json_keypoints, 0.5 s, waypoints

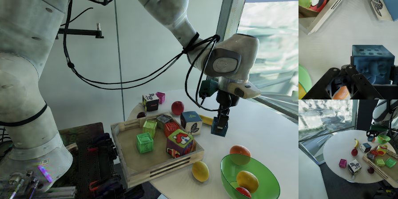R 642 -107 98, -1 -1 -100, 71 70 -1, 49. Camera 189 -450 480, 33 81 -48, 93 -36 2
{"arm": {"points": [642.8, -105.9, 218.5, 617.5, -130.9, 98.8, 666.3, -82.6, 98.1]}}

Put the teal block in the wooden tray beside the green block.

{"arm": {"points": [481.4, -105.1, 282.0, 467.9, -112.0, 162.1, 493.3, -98.8, 161.9]}}
